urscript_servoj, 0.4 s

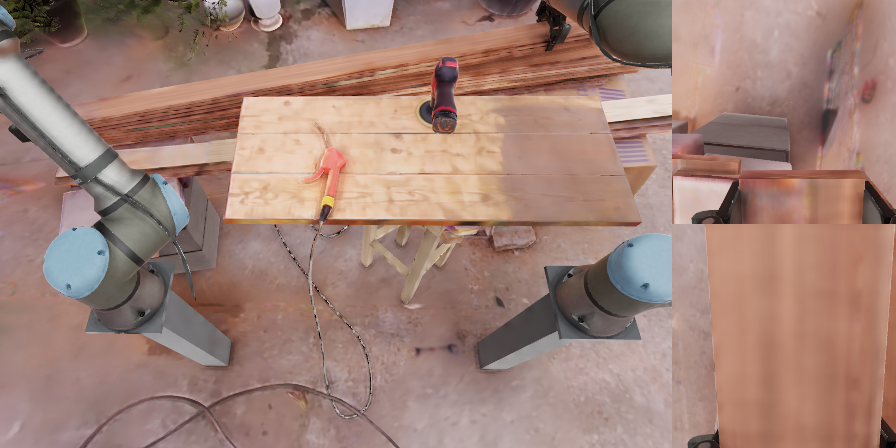R joints -87 -151 -50 -68 91 81, 847 -582 668, 0 0 -100, -98 -22 0, 78. L joints -39 -130 -96 -46 89 -50, 506 920 639, 0 0 -100, 98 20 0, 74. Camera -267 23 1595, 45 3 -89, 2 -100 -2
servoj([-1.5150, -2.6402, -0.8688, -1.1904, 1.5942, 1.4057]) # right
rq_move(29) # right
servoj([-0.6727, -2.2752, -1.6672, -0.7946, 1.5587, -0.8712]) # left
rq_move(40) # left

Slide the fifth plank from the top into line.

servoj([-1.5105, -2.6366, -0.8760, -1.1877, 1.5947, 1.4096]) # right
rq_move(70) # right
servoj([-0.6743, -2.2791, -1.6372, -0.8277, 1.5634, -0.8530]) # left
rq_move(71) # left
